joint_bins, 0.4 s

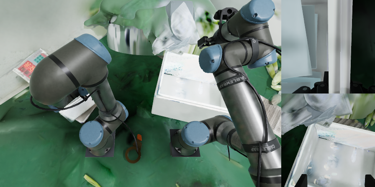R joints -74 -53 -112 -79 83 13, 363 -319 671, 48 -1 -88, 1 -100 1, 88. L joints -41 -96 -145 -30 91 93, 312 411 236, -2 -2 -100, -69 -72 3, 25. Camera -194 17 1204, 49 -1 -87, 0 -100 0

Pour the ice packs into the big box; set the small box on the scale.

119 130 128 127 132 120 255 127 136 147 81 129 128 1
